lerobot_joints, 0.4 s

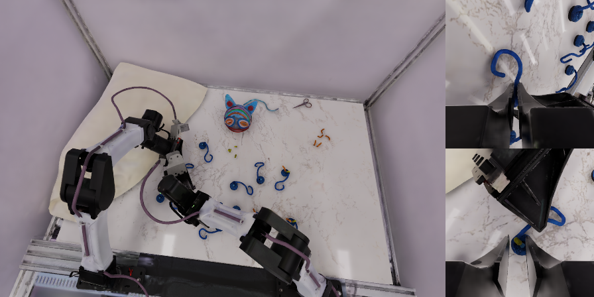R joints 60 125 79 8 29 19, 328 139 43, 76 38 -53, 44 -90 0, 20. L joints -9 129 93 -52 48 16, 370 129 36, -9 -74 -67, -38 -59 71, 4. Camera 54 -30 864, 44 2 -90, 6 -100 1
{"right_j1.pos": 60.0, "right_j2.pos": 124.5, "right_j3.pos": 79.4, "right_j4.pos": 8.0, "right_j5.pos": 29.5, "right_j6.pos": 19.2, "right_grip.pos": 23, "left_j1.pos": -8.8, "left_j2.pos": 128.7, "left_j3.pos": 93.1, "left_j4.pos": -52.4, "left_j5.pos": 47.6, "left_j6.pos": 15.9, "left_grip.pos": 5}

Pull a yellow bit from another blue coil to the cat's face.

{"right_j1.pos": 60.0, "right_j2.pos": 123.9, "right_j3.pos": 79.8, "right_j4.pos": 7.1, "right_j5.pos": 29.5, "right_j6.pos": 19.2, "right_grip.pos": 0, "left_j1.pos": -8.8, "left_j2.pos": 128.7, "left_j3.pos": 93.0, "left_j4.pos": -52.3, "left_j5.pos": 47.5, "left_j6.pos": 16.1, "left_grip.pos": 0}
